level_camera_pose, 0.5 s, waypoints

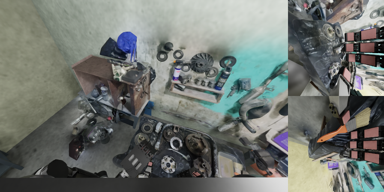R 301 909 110, -16 90 40, 68 -19 71, 50, tips -27 91 161, -29 140 167, -35 165 146, -31 183 119. L 48 786 243, 97 23 -10, -13 10 -99, 28, tips -21 -99 156, -31 -130 148, -41 -145 121, -39 -162 93. Base. Camera 927, 0 71 71, 100 0 0
R575727278484590540568481571050t500500500i500500500m500500500r500500500 L512696311597523490487510401028t500500500i500500500m500500500r500500500 B500500500

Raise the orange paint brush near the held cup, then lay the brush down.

R575728278485590540567480571040t500500499i500498498m497491492r496490492 L512696311597523490487510401027
